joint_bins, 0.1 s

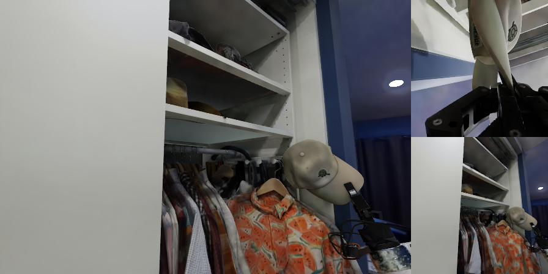R joints 13 -52 -28 -153 157 102 -146, 394 -108 770, 42 1 91, -52 83 23, 4. Camera -11 579 821, 89 -43 16, -44 -90 0

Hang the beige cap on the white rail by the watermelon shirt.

129 128 128 128 128 128 128 1
